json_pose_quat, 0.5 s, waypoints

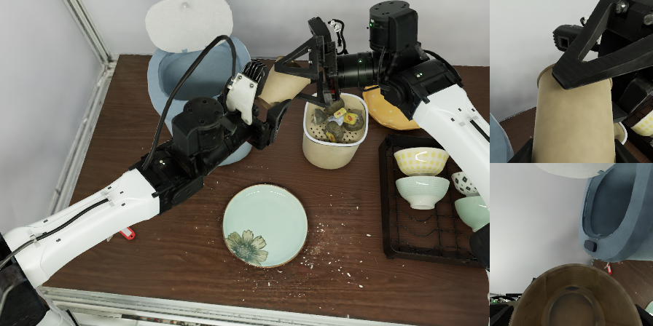R 442 -13 331, 4 98 -21, 22 -21 -95, 93. L 413 12 318, 77 -61 -16, -62 -78 0, 58. Camera -2 7 862, 46 8 -89, 4 -100 -7
{"right": {"position": [0.442, -0.013, 0.331], "rotation": [0.623, -0.774, -0.075, -0.084], "gripper": 0.093}, "left": {"position": [0.413, 0.012, 0.318], "rotation": [0.214, 0.721, -0.251, 0.610], "gripper": 0.058}}

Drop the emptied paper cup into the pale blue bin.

{"right": {"position": [0.476, -0.058, 0.322], "rotation": [0.598, -0.790, -0.070, -0.112]}, "left": {"position": [0.477, 0.104, 0.313], "rotation": [0.168, 0.767, -0.226, 0.576], "gripper": 0.056}}
